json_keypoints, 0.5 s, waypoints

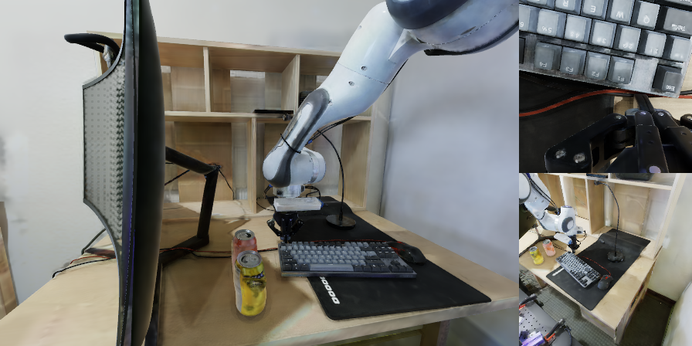R 604 206 21, -4 1 -100, 1 100 1, 0. Camera 13 388 367, 97 -15 -16, -15 -99 0
{"arm": {"points": [608.9, 205.2, 140.4, 604.2, 196.4, 20.4, 604.3, 216.4, 20.6]}}

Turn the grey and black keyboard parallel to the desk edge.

{"arm": {"points": [582.2, 211.8, 142.0, 581.6, 201.2, 22.0, 581.6, 221.5, 21.9]}}
